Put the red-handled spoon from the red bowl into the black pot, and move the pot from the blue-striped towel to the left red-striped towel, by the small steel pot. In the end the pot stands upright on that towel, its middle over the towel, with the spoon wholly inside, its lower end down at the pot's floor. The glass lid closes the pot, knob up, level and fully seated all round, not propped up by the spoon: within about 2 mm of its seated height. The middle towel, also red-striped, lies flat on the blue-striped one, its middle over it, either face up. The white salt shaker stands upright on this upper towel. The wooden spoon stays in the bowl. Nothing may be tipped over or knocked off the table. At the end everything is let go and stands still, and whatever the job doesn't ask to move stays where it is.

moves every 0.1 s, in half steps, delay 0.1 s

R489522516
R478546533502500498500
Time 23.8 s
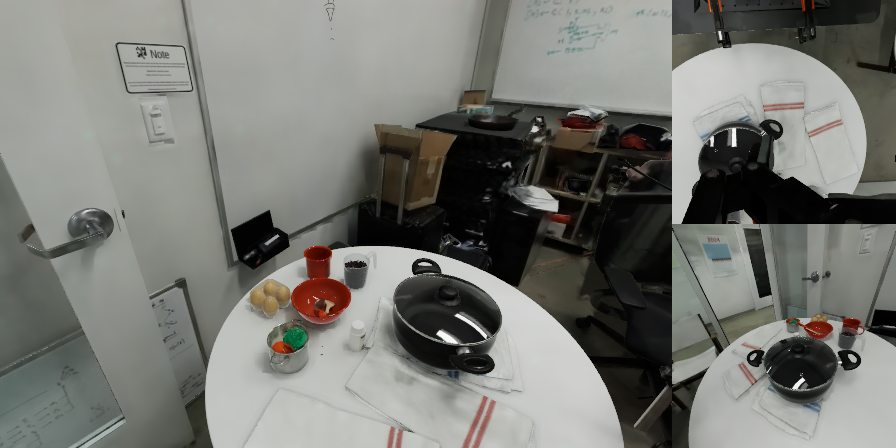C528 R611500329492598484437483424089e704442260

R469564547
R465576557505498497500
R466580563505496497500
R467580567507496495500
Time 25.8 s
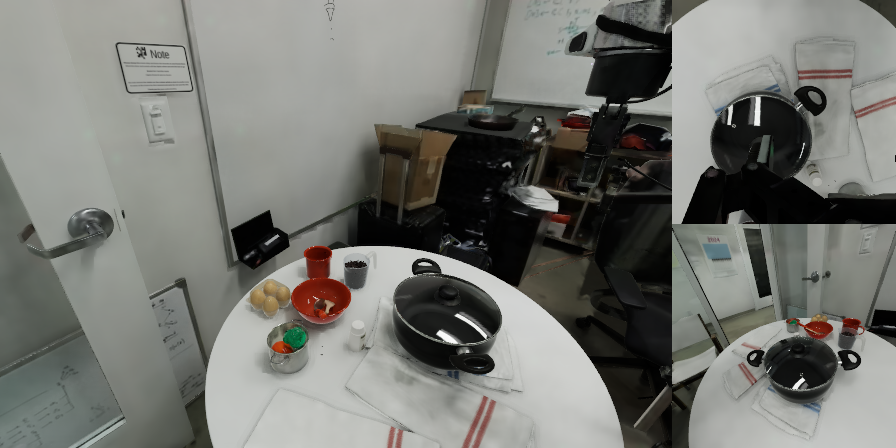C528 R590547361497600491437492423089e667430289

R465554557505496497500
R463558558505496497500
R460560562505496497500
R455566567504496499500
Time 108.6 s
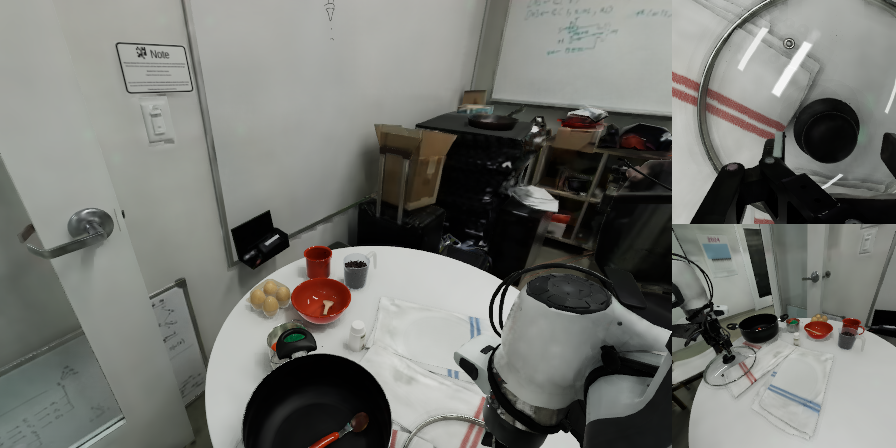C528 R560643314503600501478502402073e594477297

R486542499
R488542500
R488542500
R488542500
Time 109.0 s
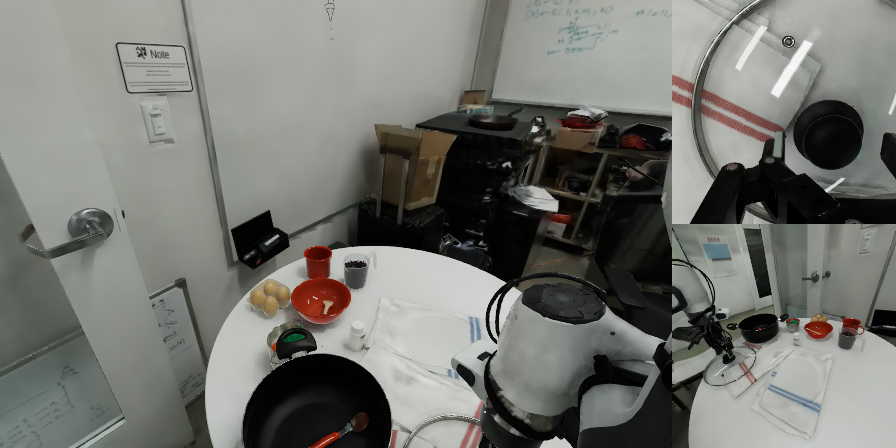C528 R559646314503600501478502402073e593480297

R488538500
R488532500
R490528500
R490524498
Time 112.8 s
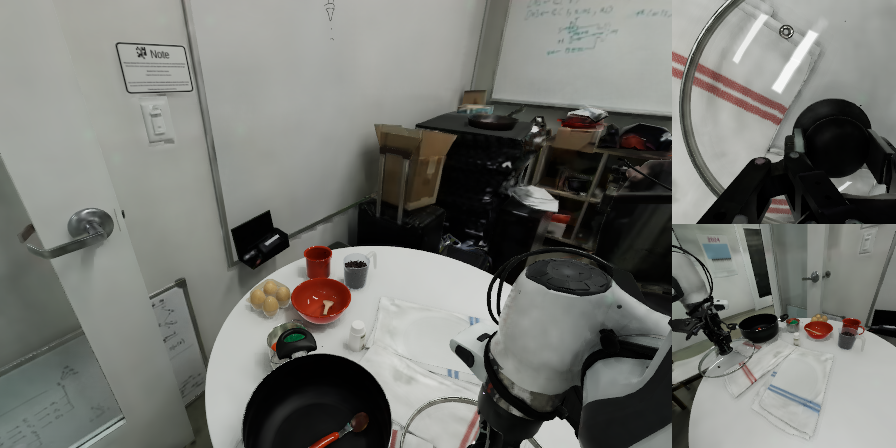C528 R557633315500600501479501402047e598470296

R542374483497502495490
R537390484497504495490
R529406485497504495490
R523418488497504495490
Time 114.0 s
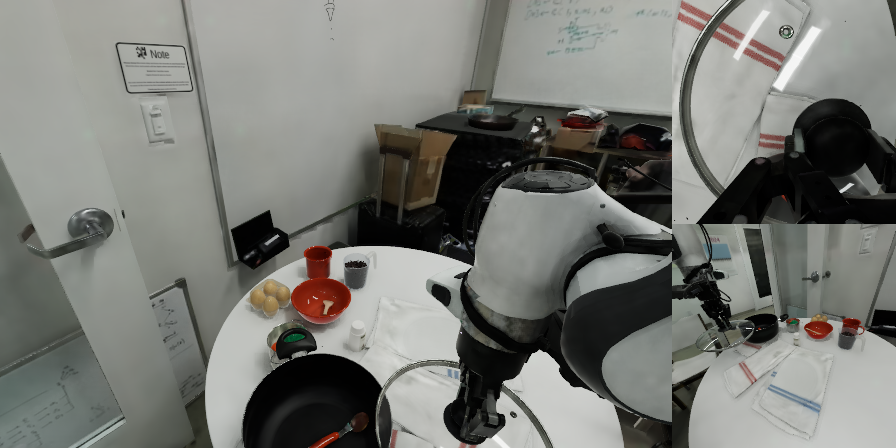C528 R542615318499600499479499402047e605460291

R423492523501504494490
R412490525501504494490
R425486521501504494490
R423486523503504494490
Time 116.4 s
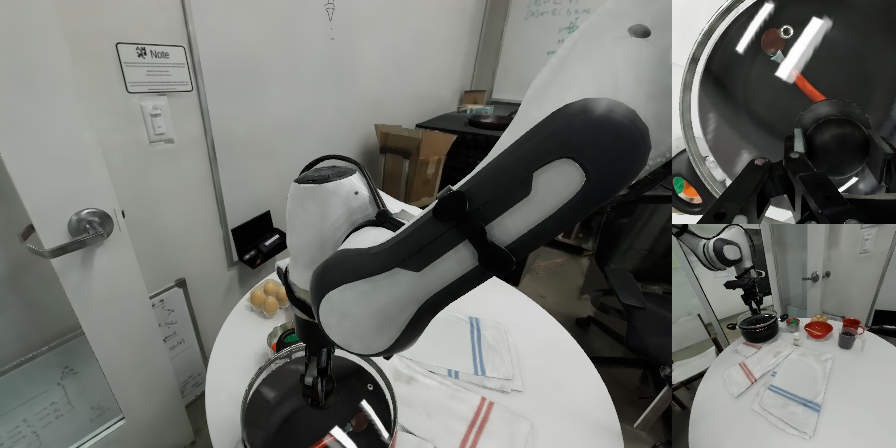C528 R495619331499600499479498402047e589490297

R498472500503504492490
R498472498503504492490
R498470500503502494490
R498474500
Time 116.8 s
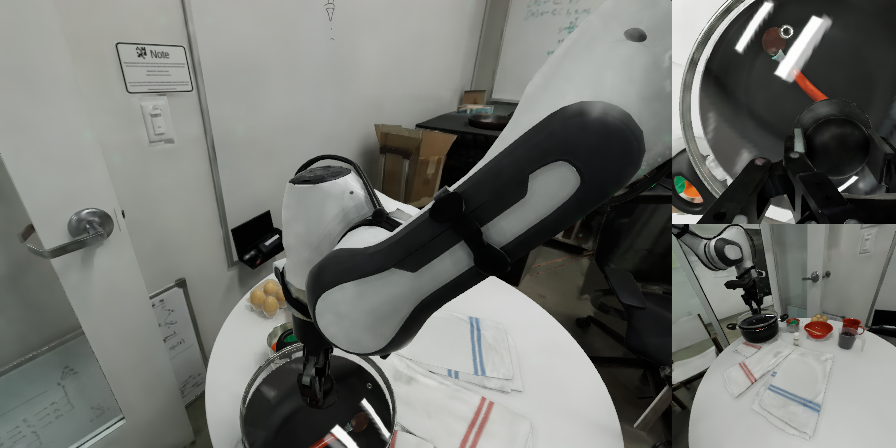C528 R494618332501600499479499402047e589491297

R500478498
R505484497
R507490497
R507494497
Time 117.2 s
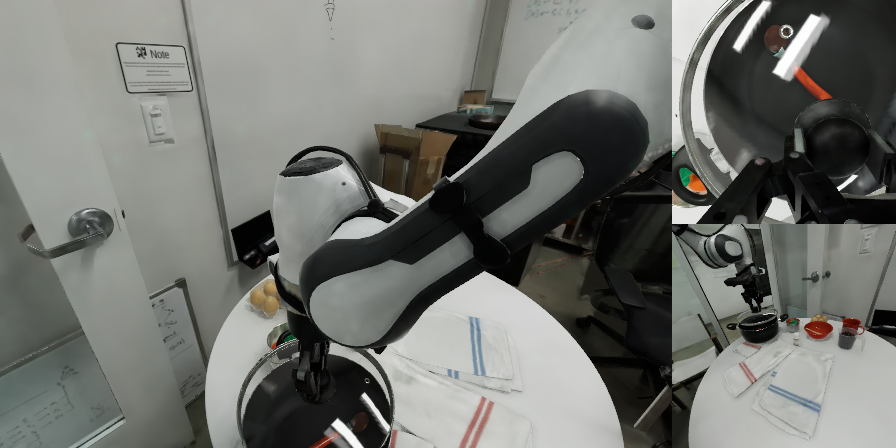C528 R493616332502600500478500402047e589491297

R507496497
R507498497
R509500497
R509500497
R507500497
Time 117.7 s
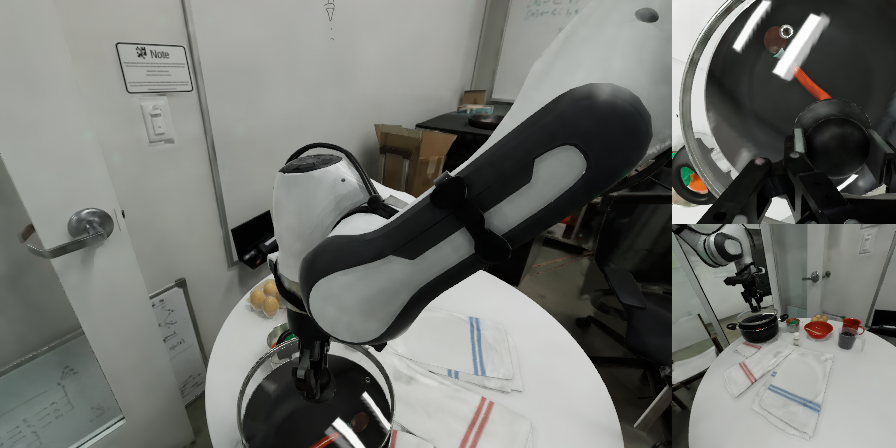C528 R494615332502600500478500402047e590490297

hold
hold
hold
hold
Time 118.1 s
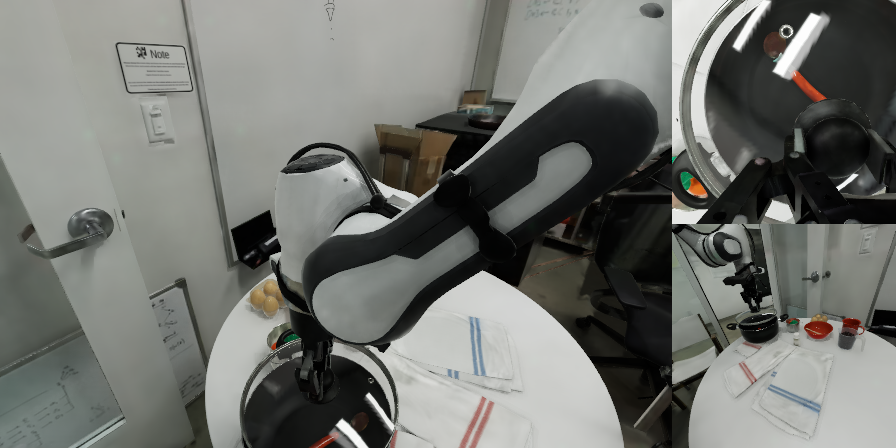C528 R495615331503600499478500402047e590489297

R495502503
R495502503
R495502503
R495502503
R497502504
R497502504
R498504502
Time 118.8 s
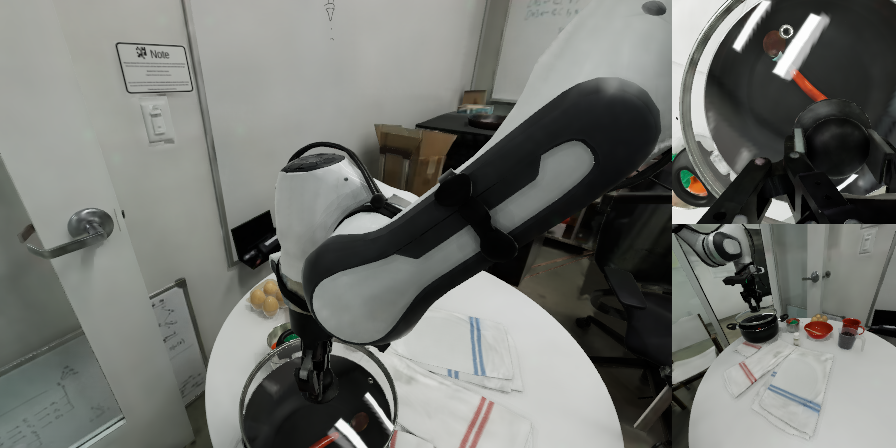C528 R494615331502600500478500402047e590489297

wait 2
R498522500501500496490
R496538499499500492490
R496548499500500490490
R492542501500500490490
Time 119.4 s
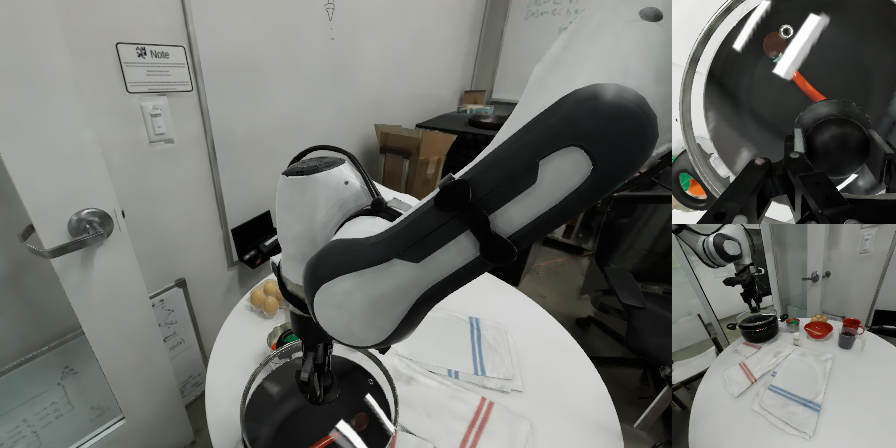C528 R495617331503600500478500402047e589491297

R487538502499500492490
R487534504499502494490
R487522504
R487518506
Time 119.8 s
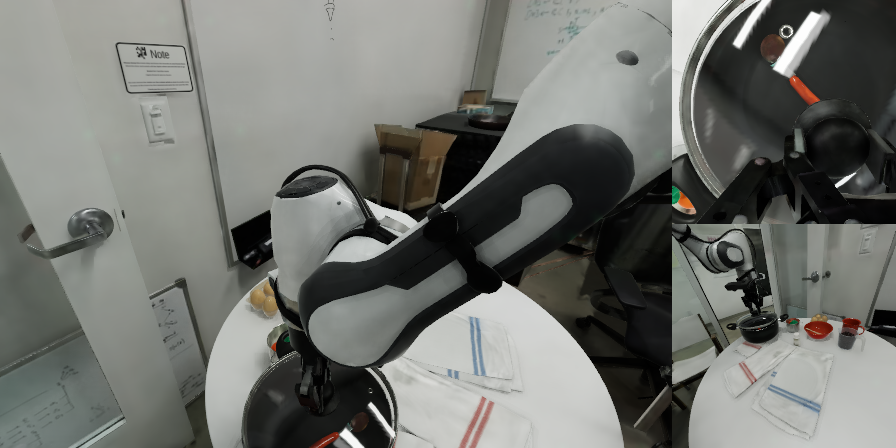C528 R495622330505600500479501402047e588495297

R485516505
R485516505500504498490
R485518505
R489522504502504502490
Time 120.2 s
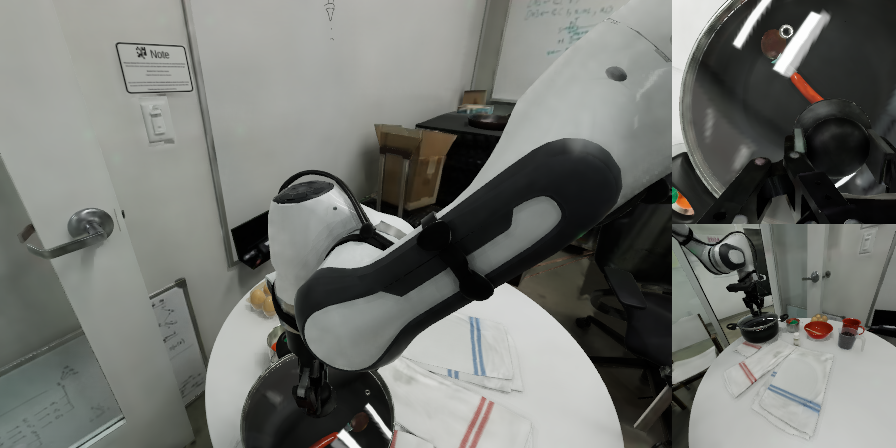C528 R494623331505600500480501402047e588497298

R491524503501504504490
R493524503503504507490
R494520501
R496516501
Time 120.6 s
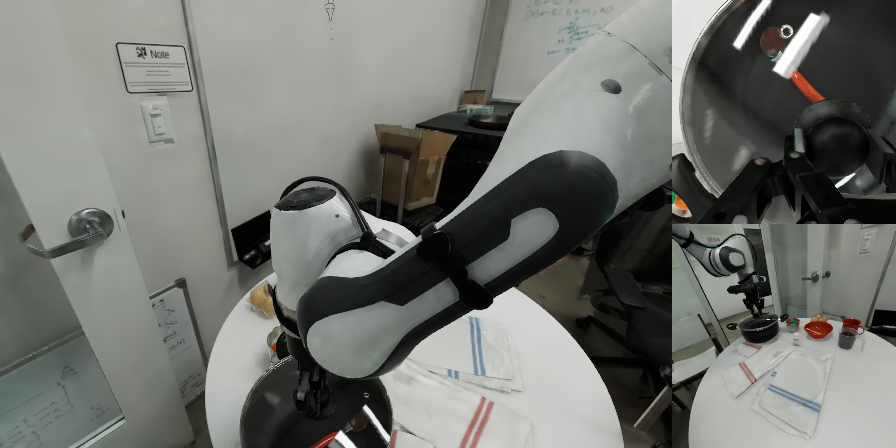C528 R494626331503600501480501402047e588498298

R496510501
R494508501
R495508503
R495508503
R495508503
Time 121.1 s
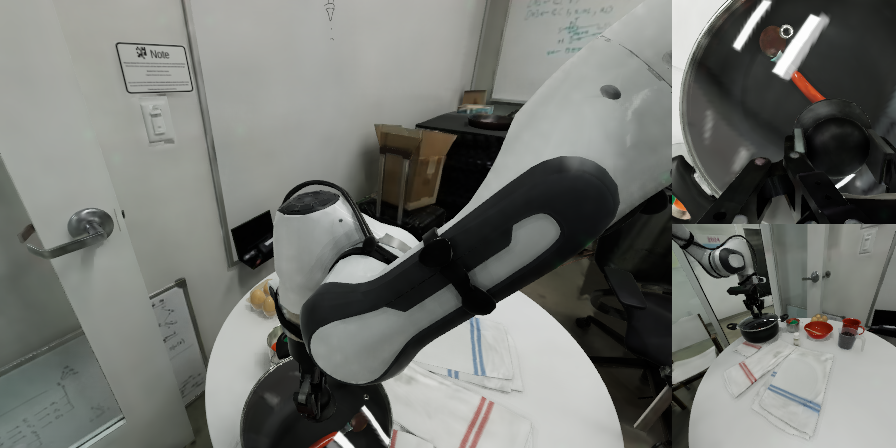C528 R493626331503600501479501402047e588498298

R495508503
R495508503
R495508503
R495506503
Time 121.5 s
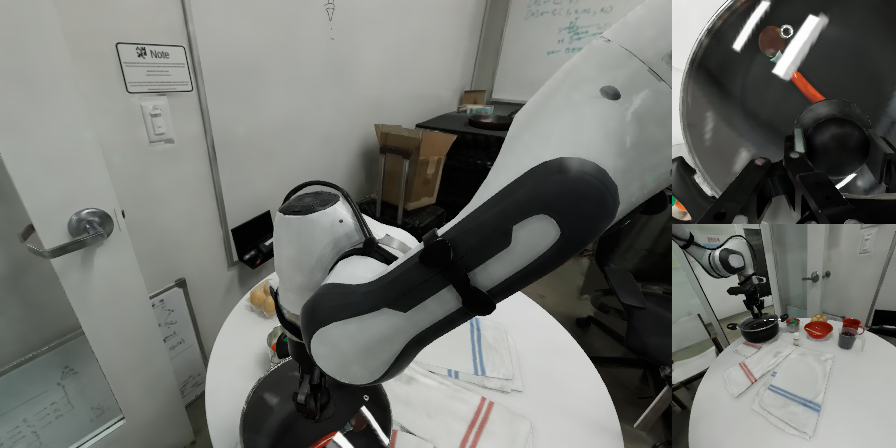C528 R493626331502600501478501402047e588499298

R496506501
R496506501
R496506501
R498506502
R498506502
R498506502
R498504502
R498504502
R498504502
R498504502
R500504502
R500504500
R500504500
R500504500498500500528
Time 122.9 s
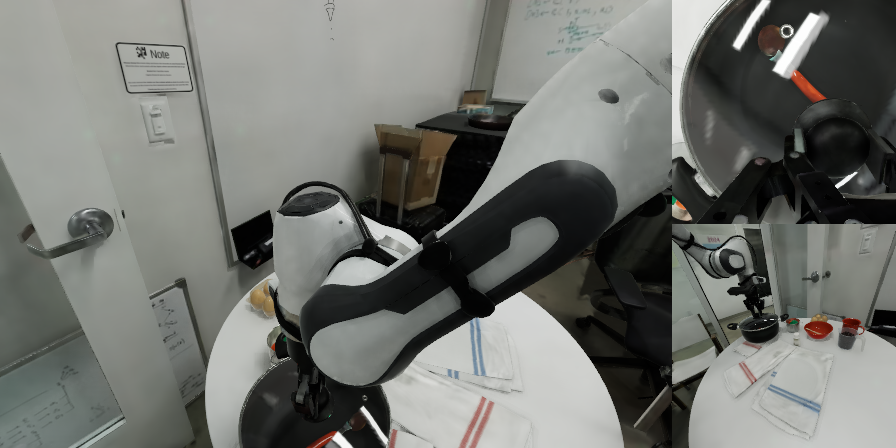C528 R493626331502600501478501403047e588499298

R500504500498500500528
R500504500498500500528
R505504497498500498520
R508498491496498497510
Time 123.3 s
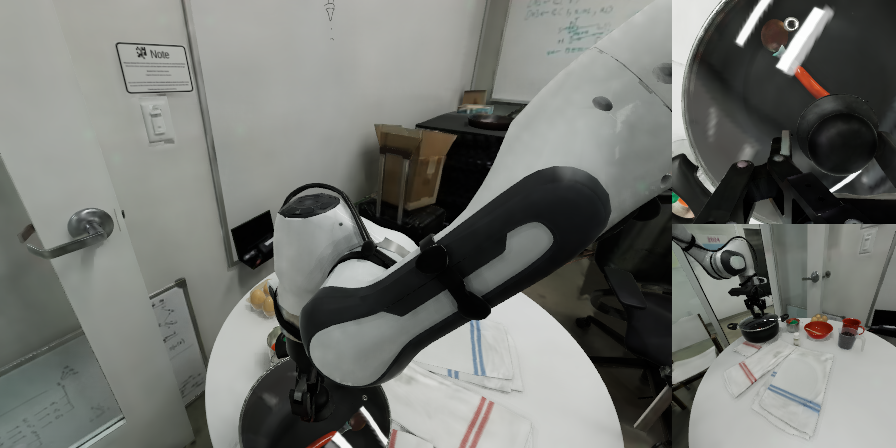C528 R492628333501600502477502403073e588500298

R506494489
R506492489
R506492491
R508492491
R508492491
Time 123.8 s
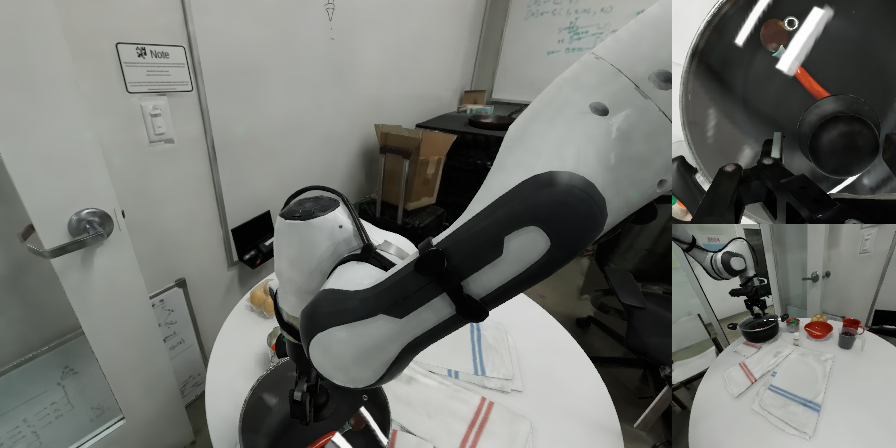C528 R492628332501600501477502403075e587501298

R507492493
R507492495
R507464497
R506436499
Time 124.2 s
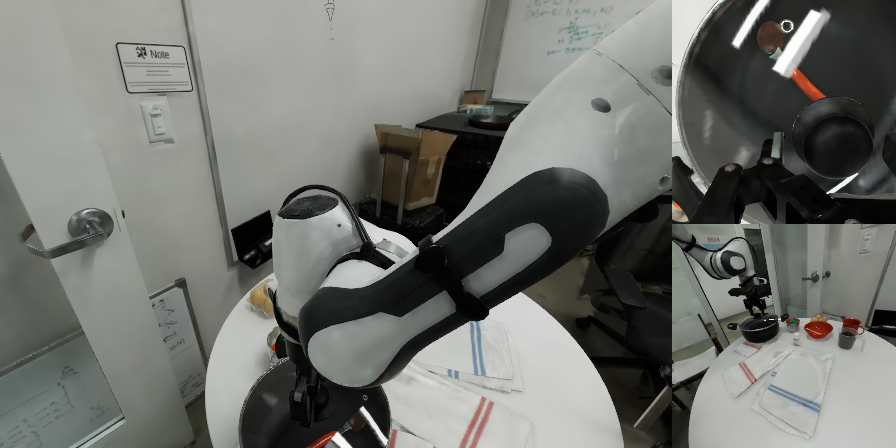C528 R492627331502600500478501402075e588499298

R506430499
R512434500
R518448501
R522462502
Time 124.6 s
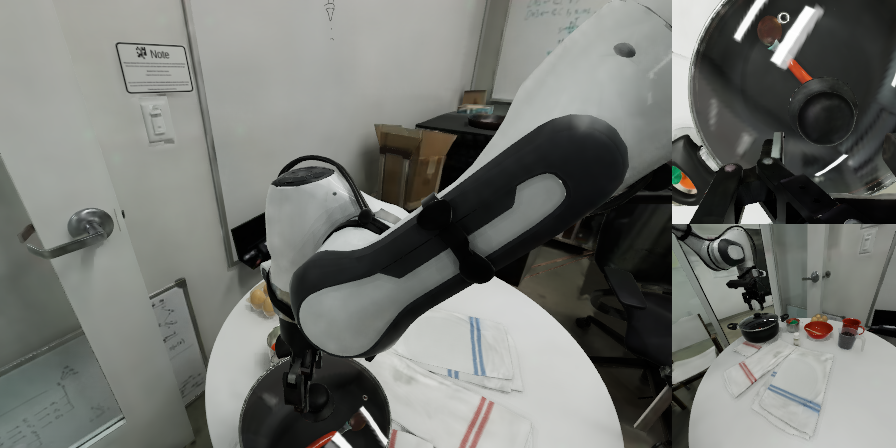C528 R490617331501600499479499402075e589494298

R545476510502504498500
R564484520502508498500
R586496530500510500493
R597504538500512502493
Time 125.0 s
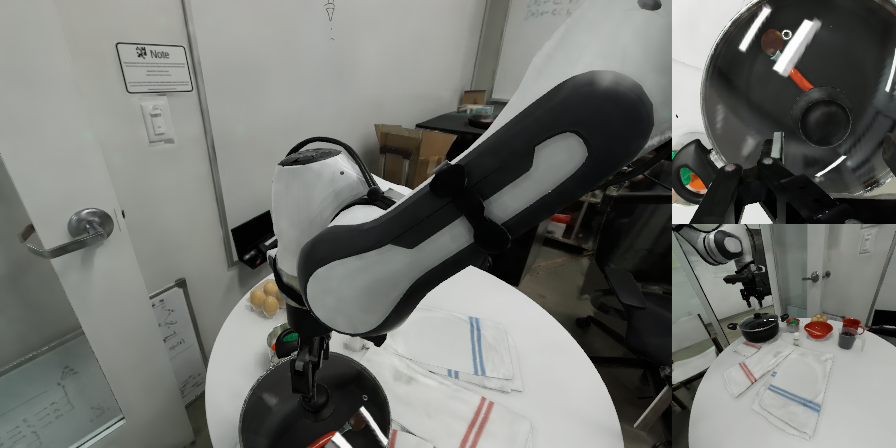C528 R496614332503600498476499403073e590488298

R604508541499514504495
R581506533501510504500
R580504531501510506495
R582504529501512506495
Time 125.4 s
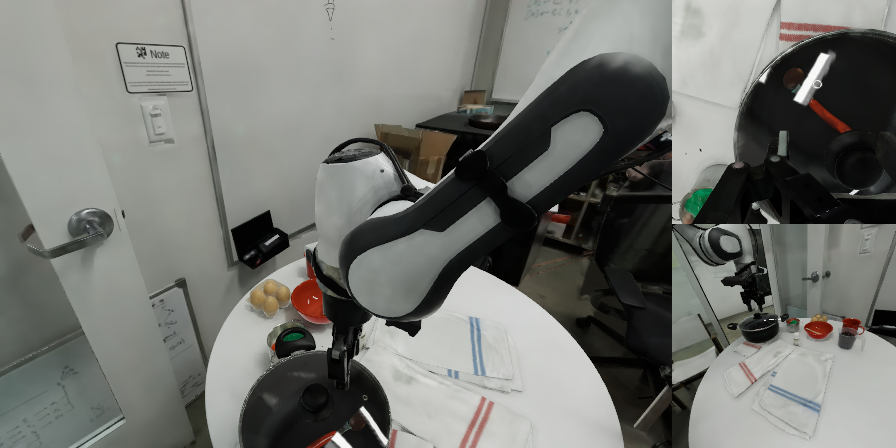C528 R508616338503600496471497404067e593481300

R592506531499514506495
R573504525501510506500
R574502528501510506500
R576502528501510508500
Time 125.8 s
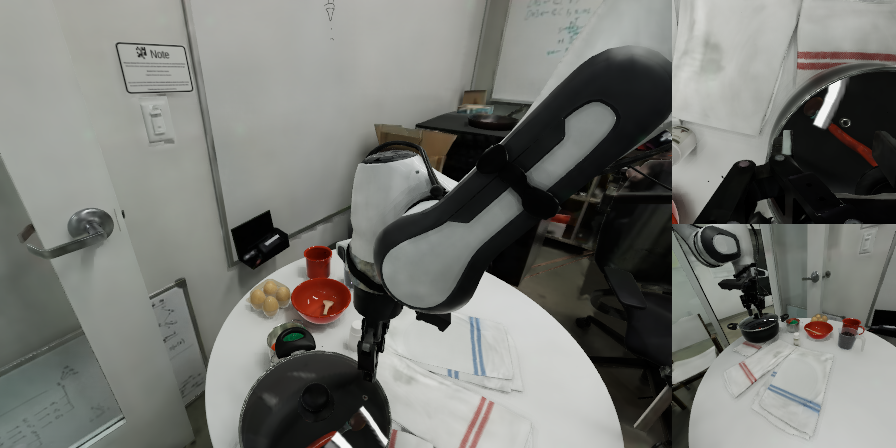C528 R519617342502600495466496406062e596476302

R586504532499512508500
R569502525499510508500
R572502527501510506492
R576502530501512508492
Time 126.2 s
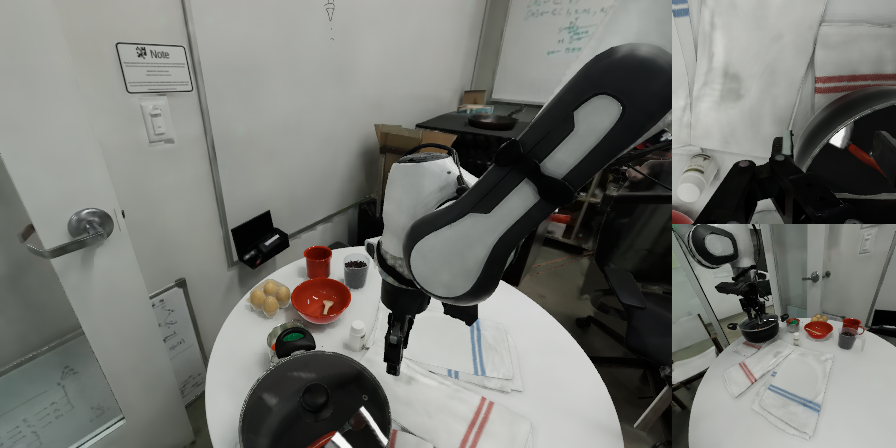C528 R530619346501600493461494408057e599472306

R586504532501512508493
R566502526501510506500
R570500529501510506495
R572500531501512506495
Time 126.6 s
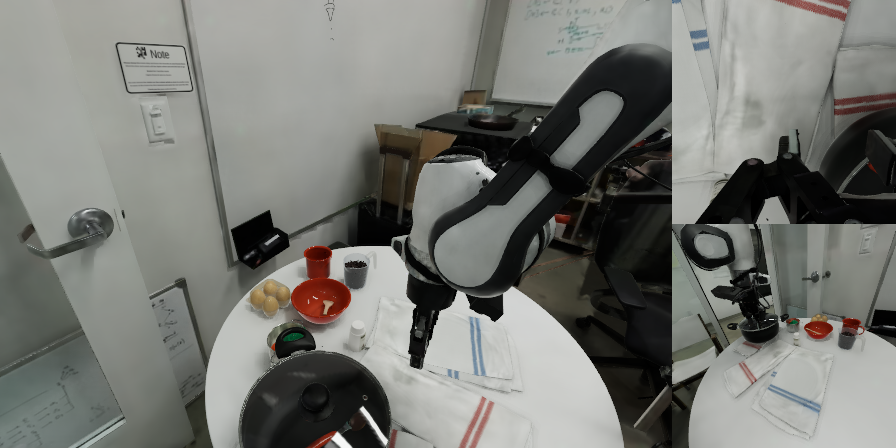C528 R540621350499600491457492410054e602469310

R583502533501514508500
R566500528503510507500
R572502531503510507500
R574500532503510507500
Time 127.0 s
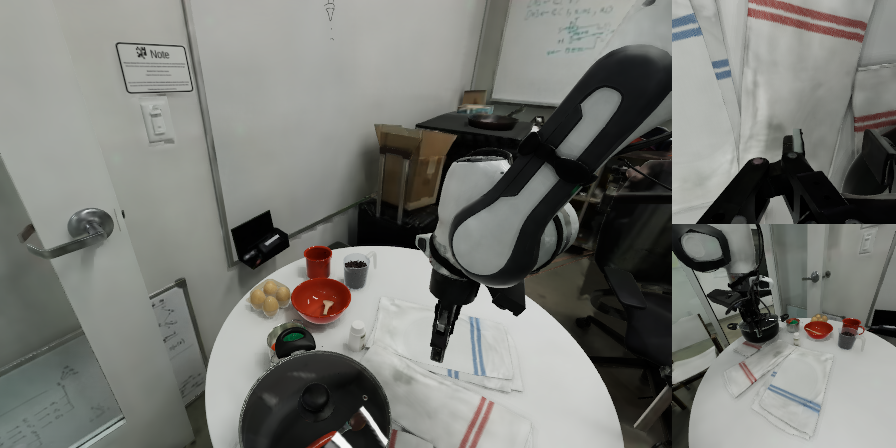C528 R550622353498599489452489413049e606467315

R583504535501512506500
R566500530503510505500
R567510533503512505490
R565518532503512507490e534500549
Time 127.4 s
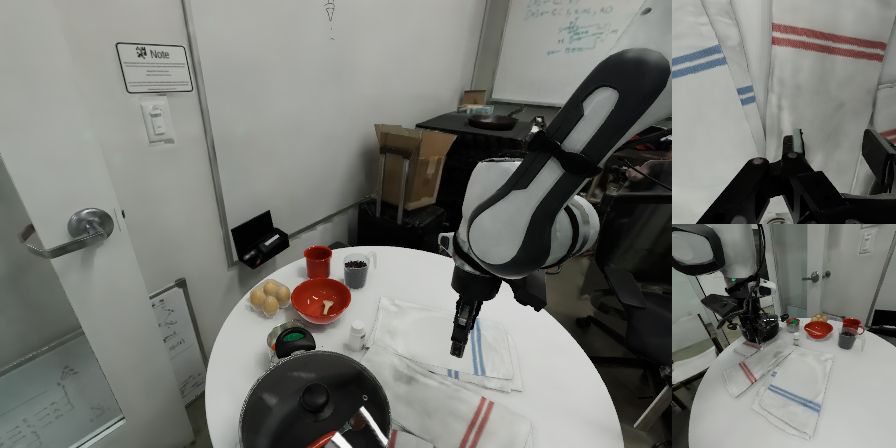C528 R561624358496599487447487416043e610466321

R566526530503514507492e533506553
R556524526503512505500
R540534524506508503493
R523542518506504503493
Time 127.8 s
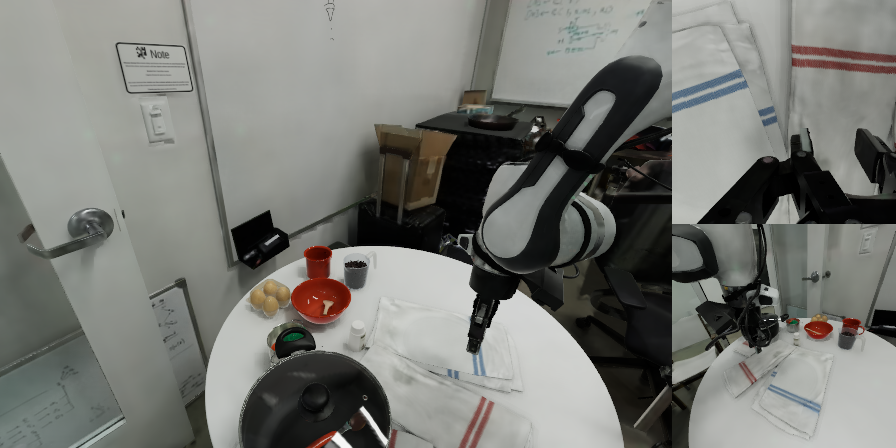C528 R569627360494599486444485419038e613467326

R512548514508502501495
R508550514508502501500
R505546517508502501500
R500542520508502503500
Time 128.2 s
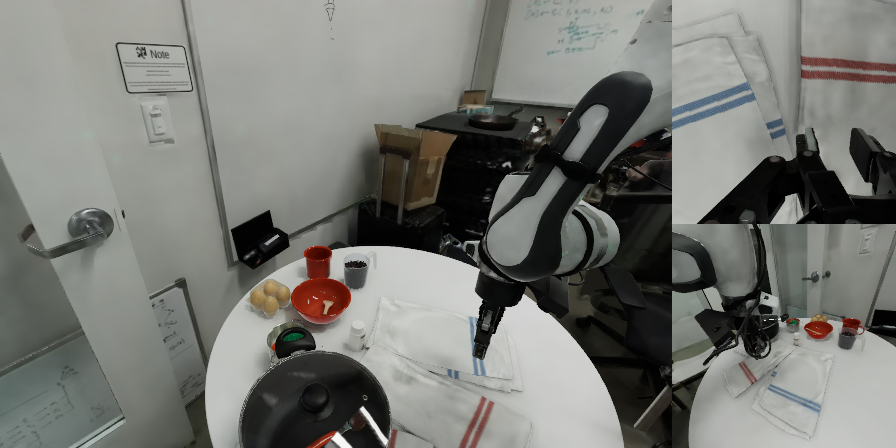C528 R571631359494599486444485419032e614469328

R500538524508502503500
R500536524508502503500
R500534524506502503500
R498532524506502503500
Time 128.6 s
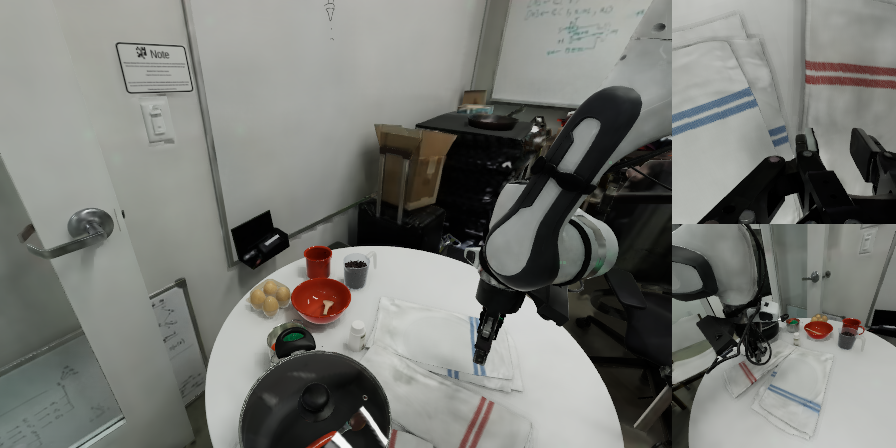C528 R572634359494599486444485419032e613472330

R496526524508504503500
R496522522508504501500
R494518519508502501500
R494516519508502501500
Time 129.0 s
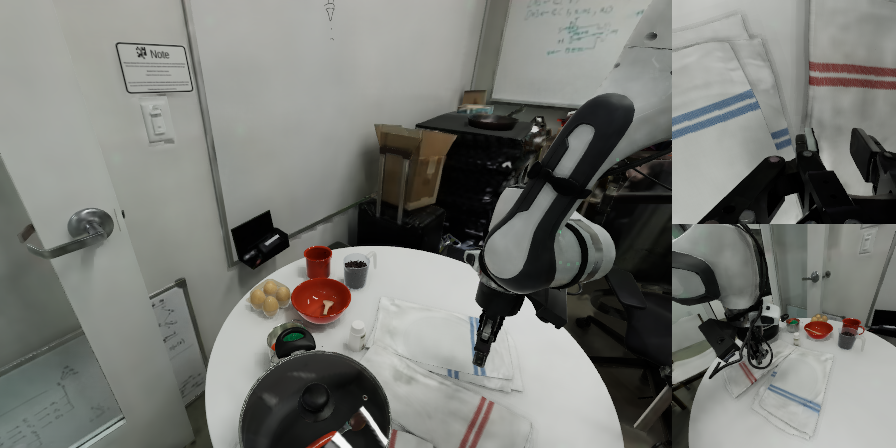C528 R572636360493599486444484419032e613473331

R494516519508502501500
R496516520508502501500
R497514516506502501500
R498512510
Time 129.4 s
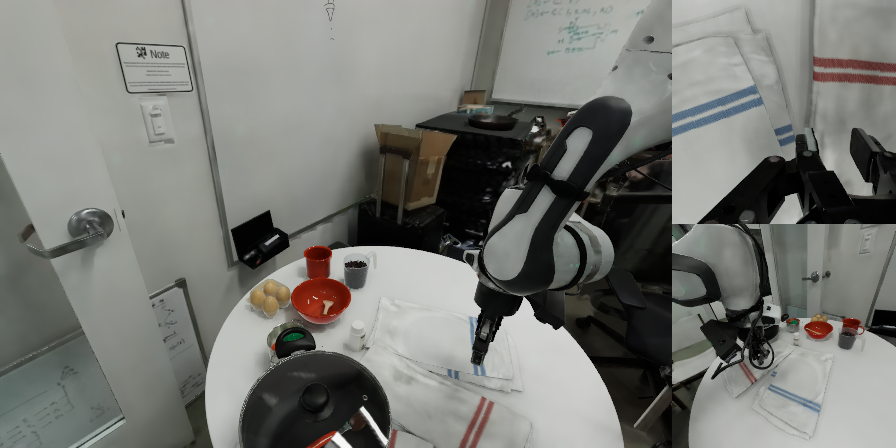C528 R572637362493599488444486419032e612474332

R497506506
hold
hold
R500496500
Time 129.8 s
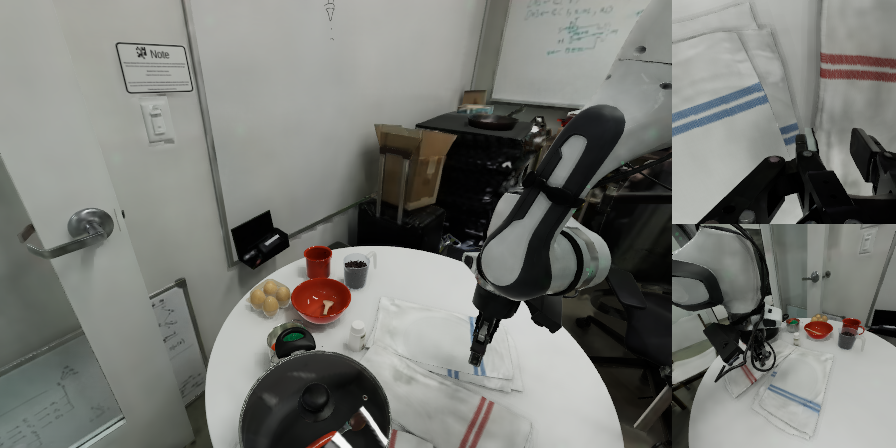C528 R572638362493599489443487419032e612476332

R500496498
R502496498
R502496498
R502496498
R502496498
R502496498
R502496498
R499526494
R496556489500502500500
R492574486
R490588488500504500500
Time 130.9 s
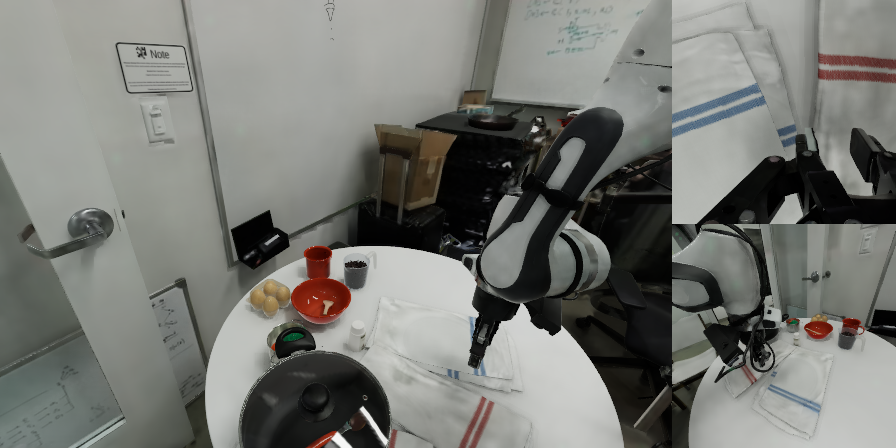C528 R571641361493599489443487419032e611478333

R489588494
R488580500
R487566504
R487554506502504502500
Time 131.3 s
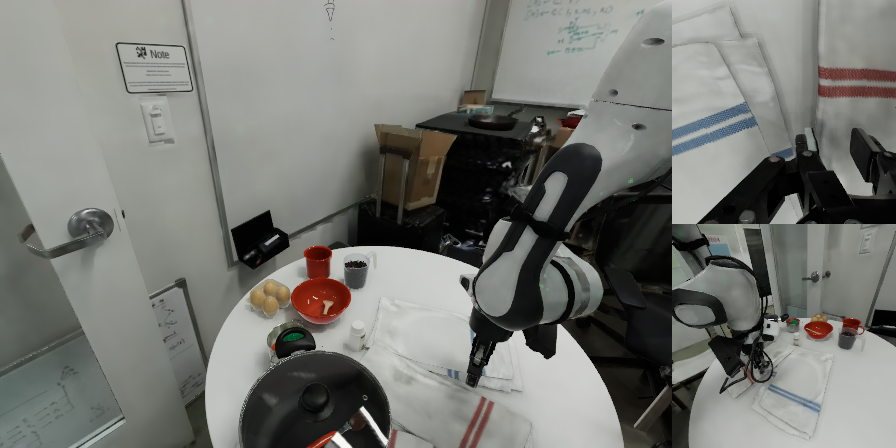C528 R571651359493599488442487419032e609486335

R489540506
R489534506
R491532504
R493530505
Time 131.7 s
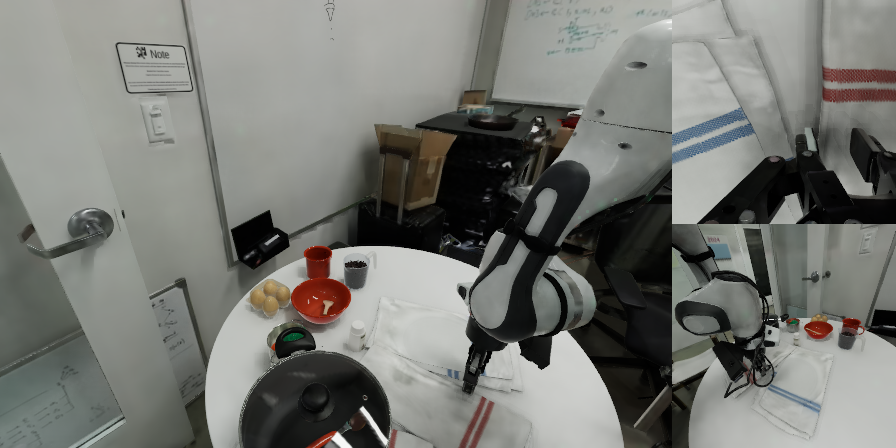C528 R570655359493599489442487420032e608490336

R493532503
R493532503
R495530503
R495526503
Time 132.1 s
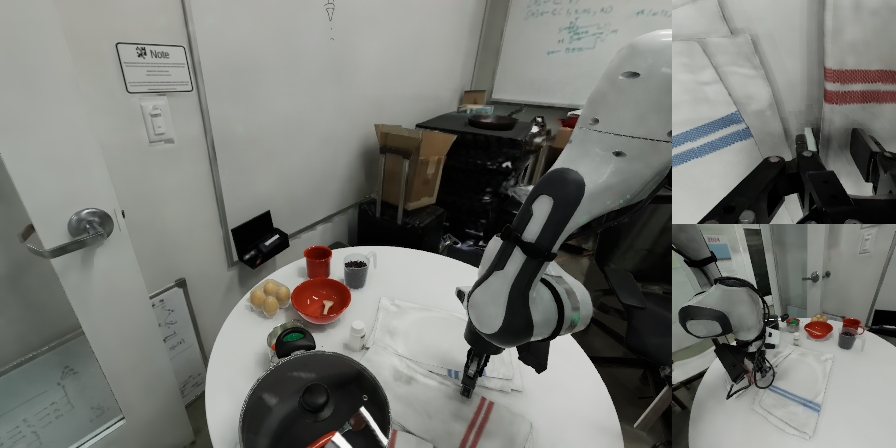C528 R570657358493599489442487420032e607492336

R495520505
R495516505
R495514505
R497514504
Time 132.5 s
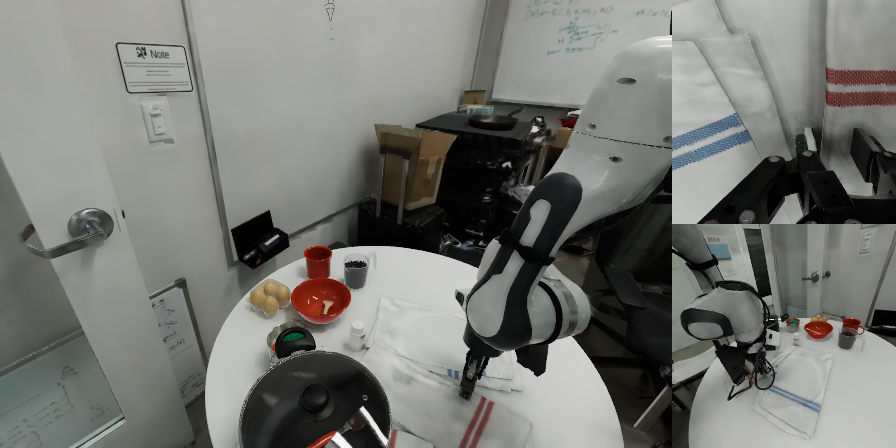C528 R570658359493599489441487420032e607494336

R497512504
R500510502500502500468
R500506502500502500468
R500506502500500500471
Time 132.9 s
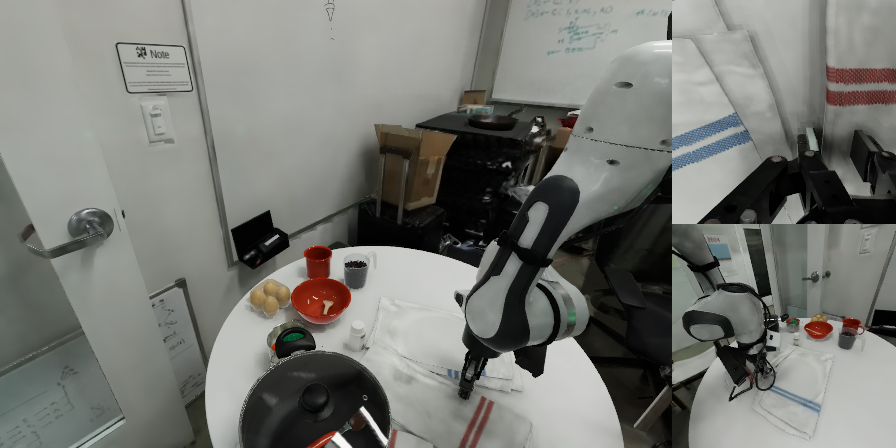C528 R569659359492599489441486420020e607495337

R504506501500500498480
R505512493498500498491
R506510491498500498491
R506510491498500498491
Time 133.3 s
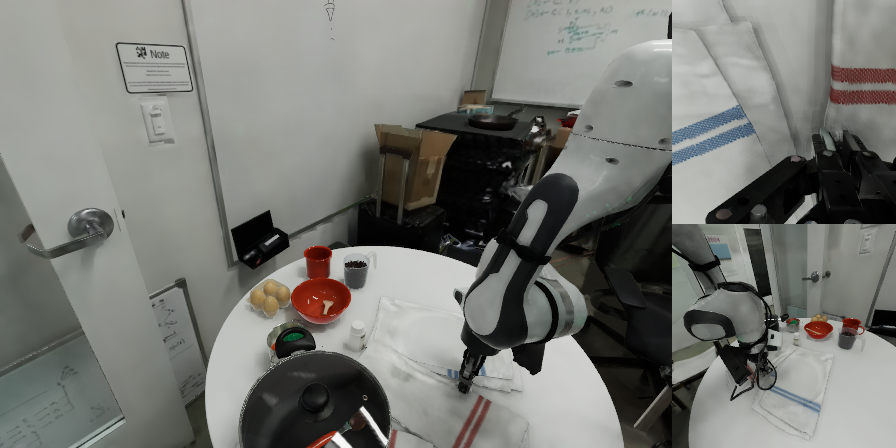C528 R569659360491599490441487421010e607494337

R506508491
R506508491
R506508491
R506508491
R506508491
R506508491
R506508491
R506506491
R506506491
R506506491
R506506491
R505506493
R506506491
R506506491
R505506493
R505506493
R505506493
R506472491
R506438491
R508424489498494498491
R510414488498488498491
R523416508498480498491
R535424529498474498491
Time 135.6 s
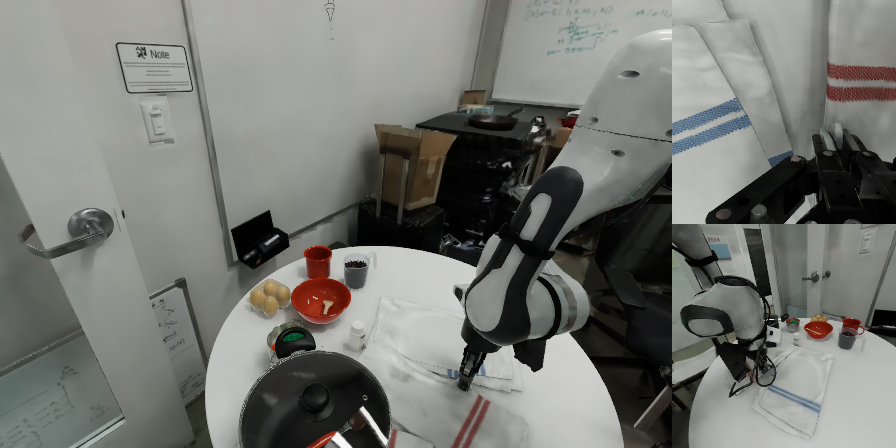C528 R568654360491599490443487419010e608491336

R549438556497470495491
R558452573497470495491
R553460567494474497491
R548466572494474499491
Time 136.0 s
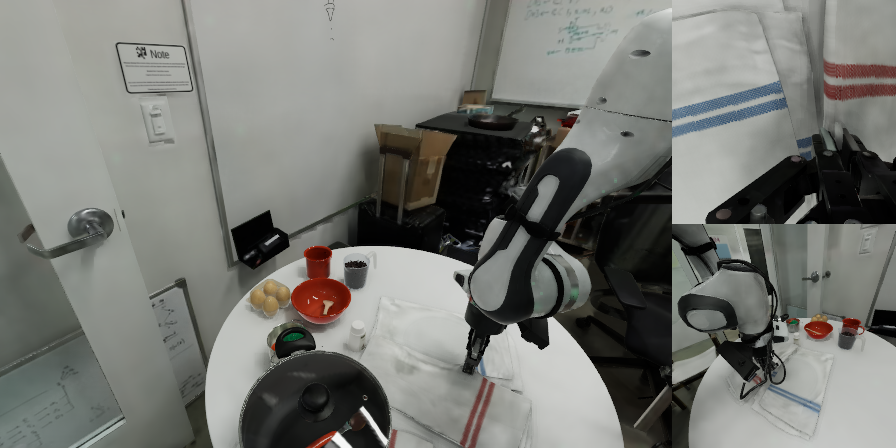C528 R574651369494599490452488413010e611488338

R543470577494474499491
R533472567496476499491
R533476573496476499491
R533484577496474499491
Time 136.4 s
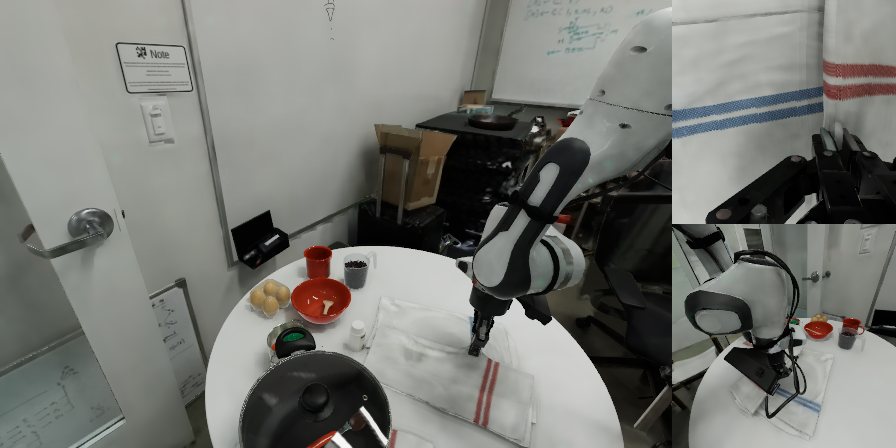C528 R579650379494599489460487409009e615488342

R528488568496476497491
R529498576498482498491
R528506582498486498491
R521506565498488498491
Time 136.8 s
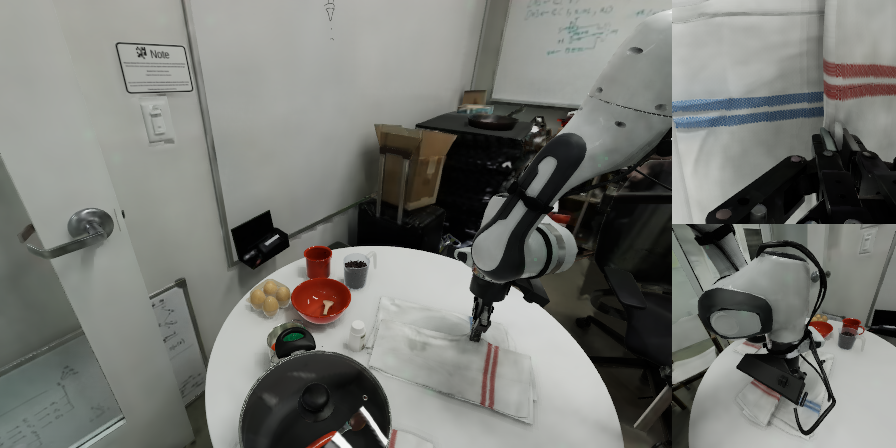C528 R583650389495599488467488406010e618490346

R520512569496490499491
R518514568496492499491
R515512566496494499491
R515510564498494498491
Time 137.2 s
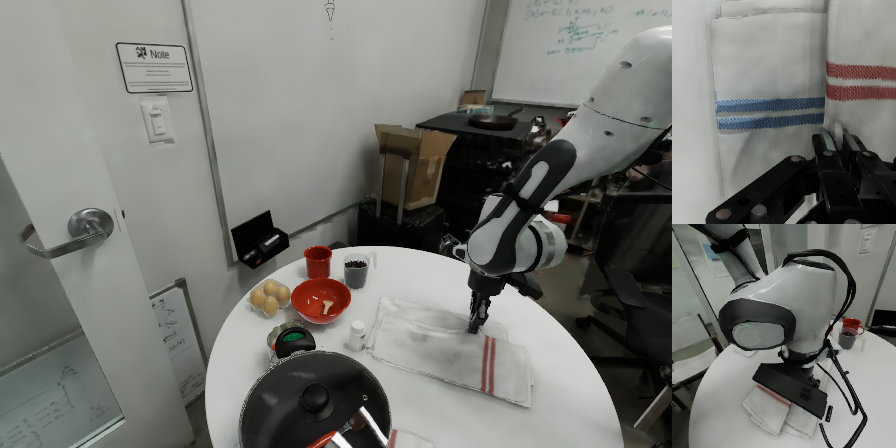C528 R586654398495599488468487406010e620495349

R512508557498494498491
R510504548498494498491
R509500542498494498491
R508496534498492498491
